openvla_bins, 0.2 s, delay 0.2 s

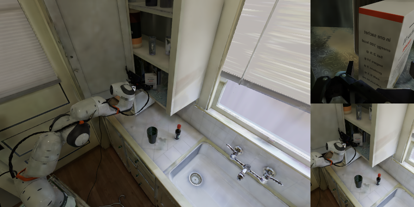R -50 -164 1197, 73 -21 65, 66 49 -57, 88. Camera 1074, 0 -75 -66

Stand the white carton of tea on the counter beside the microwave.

132 133 122 128 130 130 254
